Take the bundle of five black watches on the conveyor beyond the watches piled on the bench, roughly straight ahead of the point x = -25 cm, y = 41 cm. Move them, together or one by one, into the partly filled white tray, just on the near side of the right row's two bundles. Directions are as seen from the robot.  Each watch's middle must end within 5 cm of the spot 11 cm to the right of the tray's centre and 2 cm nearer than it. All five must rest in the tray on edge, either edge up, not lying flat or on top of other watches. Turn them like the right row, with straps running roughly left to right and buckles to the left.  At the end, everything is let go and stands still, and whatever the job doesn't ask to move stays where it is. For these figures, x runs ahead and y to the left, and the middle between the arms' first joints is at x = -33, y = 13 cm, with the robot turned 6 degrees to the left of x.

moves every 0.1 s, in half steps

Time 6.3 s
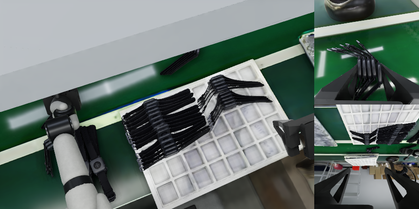C571 R566635294481581555406501466089e633629225 L422718342488569571599500516053e465650236

L500502500500500500490
L501504498498500499490
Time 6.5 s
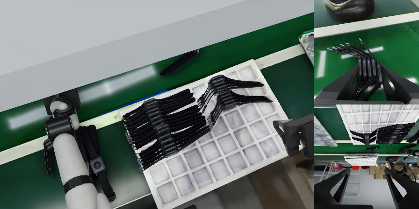C571 R566635294481581555406501466089e633629225 L422718342488569571599500516050e465650237

L500500500500500500495
L501502498500500500495
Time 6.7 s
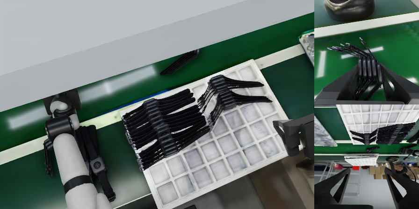C571 R566635294481581555406501466089e633629225 L422718342488569571599500516050e465650237

L499498502500500500495
L499504497500500500505
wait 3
L503488499
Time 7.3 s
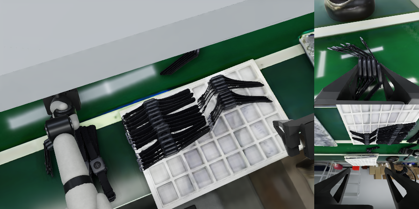C571 R566635294481581555406501466089e633629225 L422718342488569571599500517050e465651236

L503474499
L506444497
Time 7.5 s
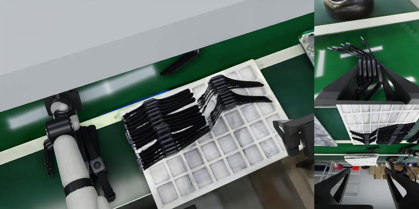C571 R566635294481581555406501466089e633629225 L423718341489570571599499517050e465652235

L510414498
L526394498
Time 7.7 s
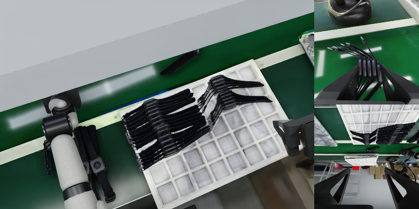C571 R566635294481581555406501466089e633629225 L425707340489570571599499516050e465656230

L540396489
L556400485
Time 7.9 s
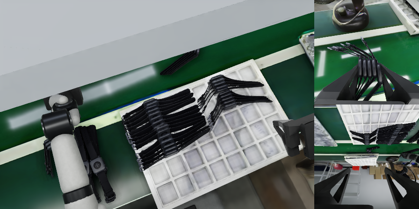C571 R566635294481581555406501466089e633629225 L430697339489570571599499517050e465659227

L564404482
L565406480
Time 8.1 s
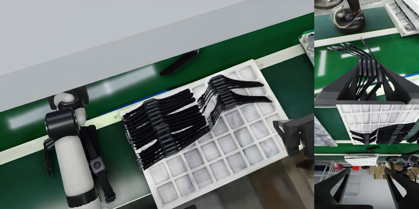C571 R566635294481581555406501466089e633629225 L436689336488570570599500517050e467661226

L566404483
L542438493
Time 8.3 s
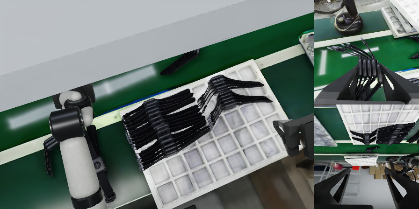C571 R566635294481581555406501466089e633629225 L442681335489570571599500516050e468662226

L517474502
L499494502
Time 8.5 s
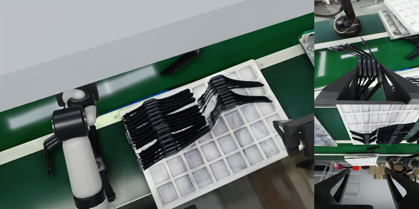C571 R566635294481581555406501466089e633629225 L444679335489569571599499516050e469662226

L496494503
L495494502
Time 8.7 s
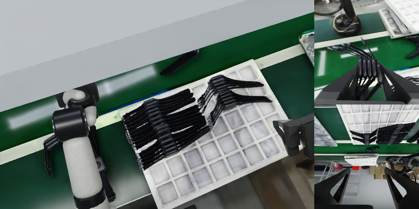C571 R566635294481581555406501466089e633629225 L444680335489570571599499516050e469662226

L495492502
L496490503
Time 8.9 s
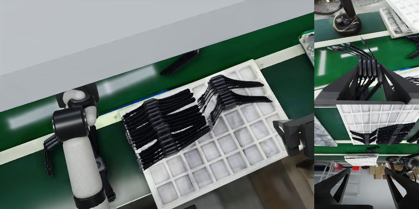C571 R566635294481581555406501466089e633629225 L444680335489570570599499516050e469662226

L498490504
L499490502
